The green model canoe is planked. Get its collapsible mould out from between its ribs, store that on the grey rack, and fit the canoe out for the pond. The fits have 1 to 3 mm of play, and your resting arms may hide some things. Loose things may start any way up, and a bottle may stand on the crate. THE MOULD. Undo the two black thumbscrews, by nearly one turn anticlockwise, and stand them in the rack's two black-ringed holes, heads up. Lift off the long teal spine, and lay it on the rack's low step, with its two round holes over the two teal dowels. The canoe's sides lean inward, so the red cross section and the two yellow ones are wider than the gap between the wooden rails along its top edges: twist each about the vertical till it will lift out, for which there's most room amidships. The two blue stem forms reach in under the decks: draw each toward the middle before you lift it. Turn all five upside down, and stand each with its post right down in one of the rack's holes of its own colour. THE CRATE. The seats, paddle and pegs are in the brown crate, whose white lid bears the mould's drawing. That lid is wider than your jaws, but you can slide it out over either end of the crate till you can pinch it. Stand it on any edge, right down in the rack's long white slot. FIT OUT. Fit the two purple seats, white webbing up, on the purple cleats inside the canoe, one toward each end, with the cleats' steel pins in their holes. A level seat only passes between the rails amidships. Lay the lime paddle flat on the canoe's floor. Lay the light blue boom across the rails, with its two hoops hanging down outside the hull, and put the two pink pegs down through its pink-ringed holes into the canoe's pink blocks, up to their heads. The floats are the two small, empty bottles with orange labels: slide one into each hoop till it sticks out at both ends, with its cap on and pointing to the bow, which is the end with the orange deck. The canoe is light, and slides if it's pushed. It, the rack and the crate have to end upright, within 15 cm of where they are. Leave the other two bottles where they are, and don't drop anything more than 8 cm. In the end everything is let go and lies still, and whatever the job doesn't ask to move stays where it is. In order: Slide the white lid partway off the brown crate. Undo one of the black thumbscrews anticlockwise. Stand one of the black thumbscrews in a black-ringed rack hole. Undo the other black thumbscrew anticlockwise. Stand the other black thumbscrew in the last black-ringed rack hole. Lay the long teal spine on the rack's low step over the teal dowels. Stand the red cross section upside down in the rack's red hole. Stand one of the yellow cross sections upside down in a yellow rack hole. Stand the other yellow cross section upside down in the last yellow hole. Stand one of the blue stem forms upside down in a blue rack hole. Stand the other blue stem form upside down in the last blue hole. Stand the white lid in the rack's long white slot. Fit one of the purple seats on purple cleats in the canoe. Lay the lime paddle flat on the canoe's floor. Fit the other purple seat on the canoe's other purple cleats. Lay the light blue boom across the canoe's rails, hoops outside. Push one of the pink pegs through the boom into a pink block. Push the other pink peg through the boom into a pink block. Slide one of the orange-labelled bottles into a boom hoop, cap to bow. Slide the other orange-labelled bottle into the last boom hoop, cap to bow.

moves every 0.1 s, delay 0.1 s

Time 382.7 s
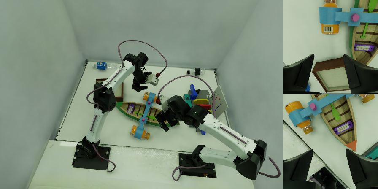C556 R534693338460582540570500571082 L500696400540592499473511405073

L490460481495503483500
L494471483495503487500
L498481487496503490500
L499484491498502492500
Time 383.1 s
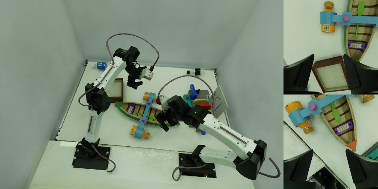C556 R534693338460582540570500571082 L497686396552585495473510404073

L499485494499501493500
L498485495500501494500
L497485496500501495500
L497485496501500495500
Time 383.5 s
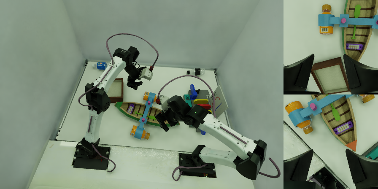C556 R534693338460582540570500571082 L497685395553584493472509404073

L498486497501500496500
L499488498502500496500
L501493499
hold
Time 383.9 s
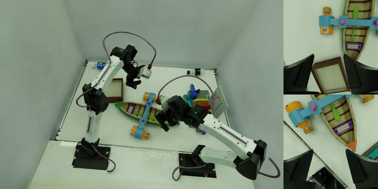C556 R534693338460582540570500571082 L496681394557582494473512405073

L501505502
L501506502
L500506503
L501505503
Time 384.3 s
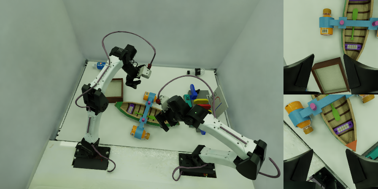C556 R534693338460582540570500571082 L496681394557582494473512405073

L501504503
L501504503
L500504503
L500504502
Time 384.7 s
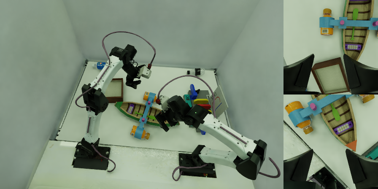C556 R534693338460582540570500571082 L496681394557582494473512405073

L500504501
L500504501
L500504501
L499503500
L499502500
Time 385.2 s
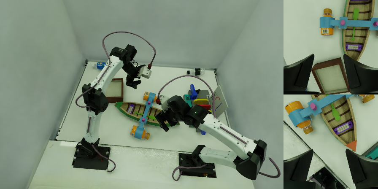C556 R534693338460582540570500571082 L496682395557582494473512405073

hold
hold
hold
hold
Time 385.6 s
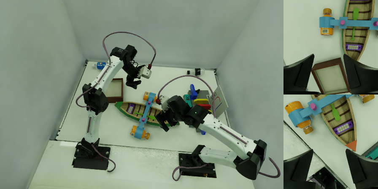C556 R534693338460582540570500571082 L496682395557582494473512405073

hold
hold
hold
hold
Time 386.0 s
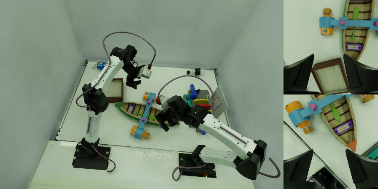C556 R534693338460582540570500571082 L496682395557582494473512405073

done
